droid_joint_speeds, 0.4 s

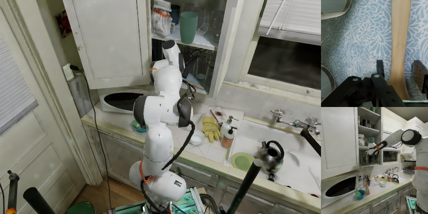R joints -39 6 16 -104 -20 134 -53, 627 -310 393, 32 -36 -88, -57 66 -48, 40. Camera -440 91 1193, 71 -17 -68, -24 -97 0

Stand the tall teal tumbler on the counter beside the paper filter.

[0.00, -0.40, 0.00, -0.43, 0.13, 0.05, -0.02, 0.55]
